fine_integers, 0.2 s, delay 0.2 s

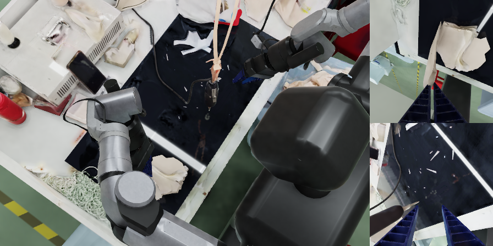R 274 -292 92, 50 37 -78, -54 -57 -61, 45. L 331 139 152, -43 28 -86, 19 -90 -39, 7. Camera 157 207 1226, 16 -23 -96, -83 -56 0
27431,-29157,9241,-23321,9838,-4504,4488,33083,13878,15219,-27028,-3822,5645,695

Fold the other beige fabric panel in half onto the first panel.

27409,-29159,9226,-23321,9837,-4503,4520,32761,8545,12523,-26871,-7477,4482,0
